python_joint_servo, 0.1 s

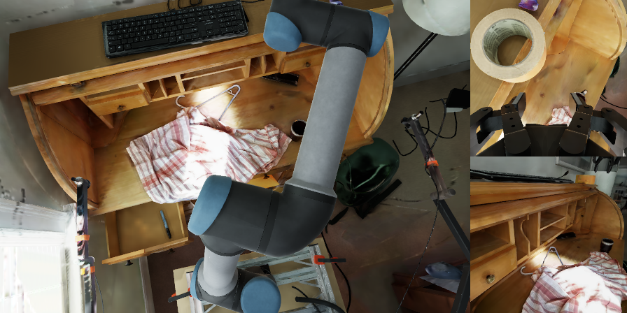R joints -212 -66 51 -94 -100 30, 665 -305 667, 18 -32 -93, -89 -45 -2, 56. Camera 153 36 1260, 32 -9 -94, -26 -96 0
arm.servo_j([-3.693, -1.152, 0.883, -1.641, -1.754, 0.519])
arm.gripper.move(0.056)

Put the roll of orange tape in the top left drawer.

arm.servo_j([-3.712, -1.118, 0.831, -1.652, -1.736, 0.449])
